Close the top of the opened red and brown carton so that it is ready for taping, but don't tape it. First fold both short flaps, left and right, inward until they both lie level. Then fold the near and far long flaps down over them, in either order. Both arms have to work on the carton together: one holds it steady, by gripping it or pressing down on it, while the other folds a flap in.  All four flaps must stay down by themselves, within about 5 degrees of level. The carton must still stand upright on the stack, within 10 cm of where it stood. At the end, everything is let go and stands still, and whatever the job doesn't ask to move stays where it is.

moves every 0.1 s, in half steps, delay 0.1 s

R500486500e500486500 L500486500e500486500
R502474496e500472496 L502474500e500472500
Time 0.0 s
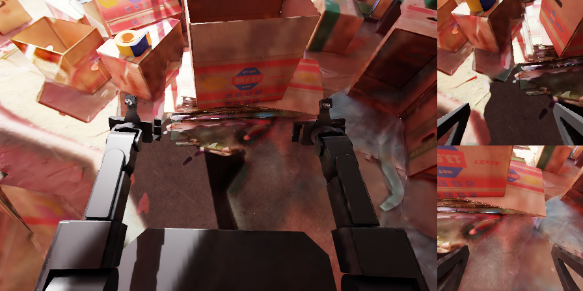C558 R579627350513552584599485495099e579603232 L439629357492555583599515499099e430604240

R502462496e500458496 L502460500e500458500
R502450498e500448498 L502450500e500448500
R502442498e500440498 L502440500e502440500
R500432498e500432498 L500432500e502432500
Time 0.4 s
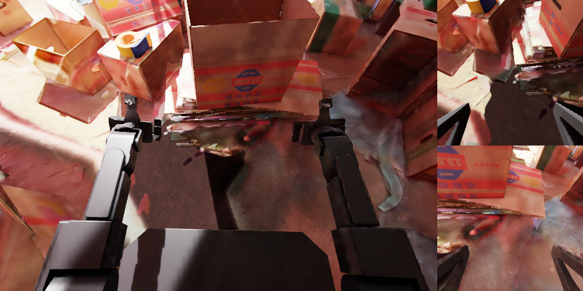C558 R579627350513552584599485495099e579604232 L439629357492555583599515499099e430604240

R500426498e500424498 L502426500e502424498
R500418498e500416496 L502420500e502416498
R500418500e498408496 L500418500e502408498
R498418500e496402496 L498418500e502400498
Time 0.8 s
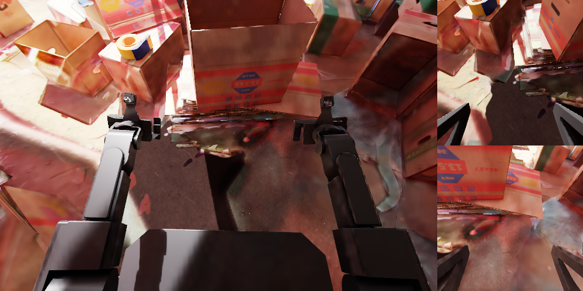C558 R579625350513553584599485494099e580604232 L439626356492556583599514500099e429604240

R498418500e494394496 L498418502e504394498
R496416502e492386496 L500420502e508386498
R498416502e490380497 L500420502e510378495
R498414502e488372497 L500420502e512372495
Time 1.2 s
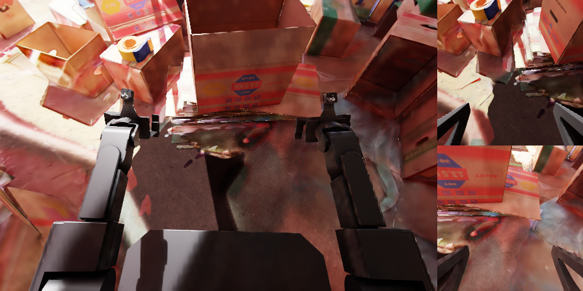C558 R579622350513554583599485494099e581603232 L439623356492556582599514500099e428604240

R498426504e484378497 L498432502e514378495
R498440504e482386497 L500444504e516386495
R498440502e480378495 L500442502e518378495
R498446500e480384495 L500446502e518384495
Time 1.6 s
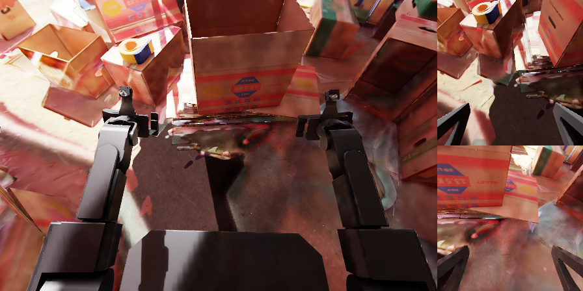C558 R580619350513553584599484494099e582603232 L438621356492556583599514500099e428603240

R498438502e480376495 L502438502e518376495
R498444500e480382495 L500446502e518382495
R498436502e480374495 L500436502e518374495
R498442502e480380495 L500444502e518380495
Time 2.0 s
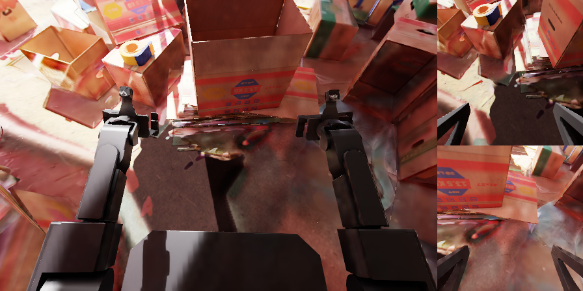C558 R580619350513553584599484494099e582603232 L439621356492556582599514500099e428603240

R498446502e480386495 L500448502e518386495
R498440502e480378495 L500442502e518378495
R498446500e480384495 L500446502e518384495
R498436502e480376495 L500440502e518376495
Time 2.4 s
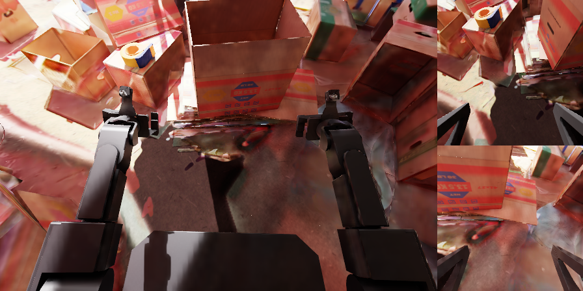C558 R579619350513553584599484494099e582603232 L439621356492555583599514500099e428603240

R498444500e480382495 L500446502e518382495
R498436502e480374495 L500436502e518374495
R498442502e480380495 L500444502e518380495
R498446502e480386495 L500450502e518386495
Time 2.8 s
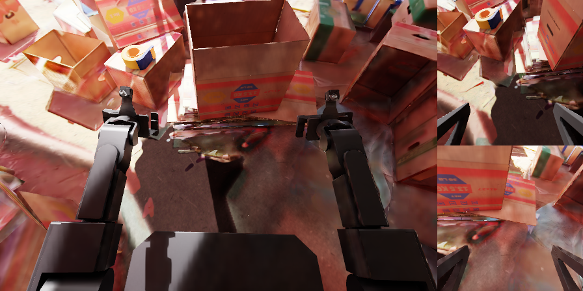C558 R579619350513553584599484494099e582603232 L439621356492556582599514500099e428603240

R498440502e480378495 L500442502e518378495
R498446500e480384495 L500448502e518384495
R498436502e480376495 L500440502e518376495
R498444500e480382495 L500446502e518382495
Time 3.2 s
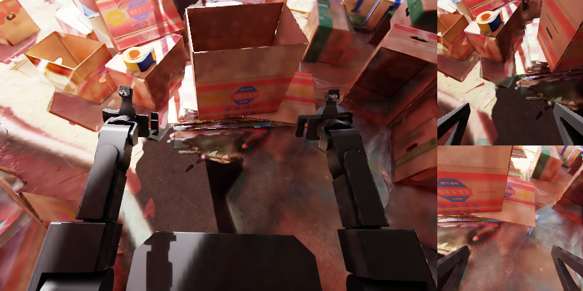C558 R579619350513553584599484494099e582603232 L439621356492556583599514500099e428603240

R498436502e480374495 L500438502e518374495
R498442502e480380495 L500444502e518380495
R498446502e480386495 L500450502e518386495
R498440502e480378495 L500442502e518378495
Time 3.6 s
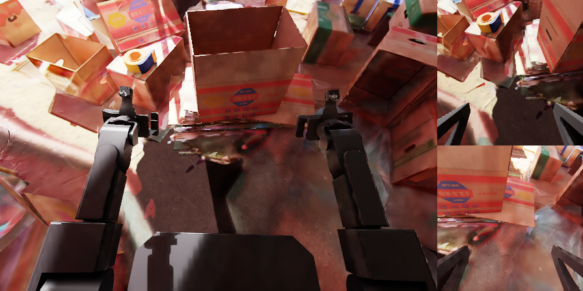C558 R579619350513553584599484494099e582603232 L439621356492556583599514500099e428603240

R498446500e480384495 L500448500e518384495
R498448502e480386495 L500448502e518384495
R498454500e480392495 L500456502e518390495
R498458500e480398495 L500460500e518396495
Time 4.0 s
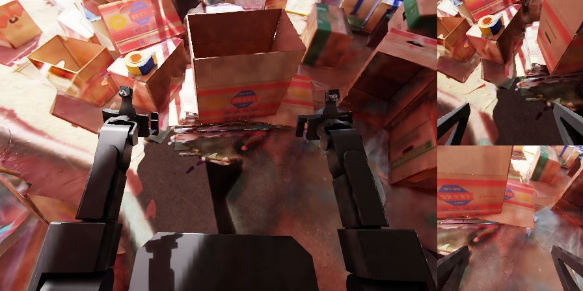C558 R579619350513553584599484494099e582603232 L439621356492555583599514500099e428603240

R500466500e482404495 L500466500e518402495
R502472498e484408495 L500468500e516408495
R502472498e484414495 L500470498e516414495
R500472496e484420495 L502468498e516420495
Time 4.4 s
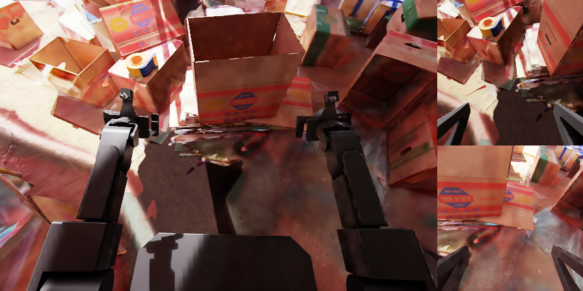C558 R580621350513552584599484495099e581603232 L438623356492555583599515500099e428604240

R498470498e484426497 L504466500e516426497
R498468498e486432497 L504468500e514432497
R502468498e488436497 L500468500e510436497
R504468500e492442498 L498468500e508442498
